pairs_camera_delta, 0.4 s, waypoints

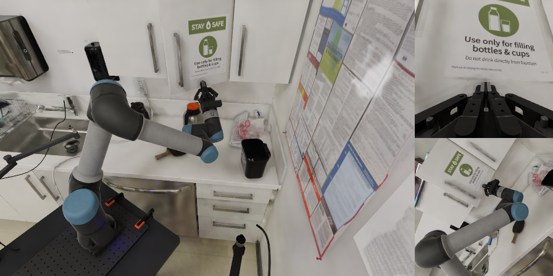R -22 -272 1106, -22 -95 24, 96 -17 22, 1. Camera 1001, 0 -77 -64

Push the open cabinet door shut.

position x=-19 y=-18 z=+19 rotation rx=+0.0 ry=+3.1 rz=+2.6 grip=-1
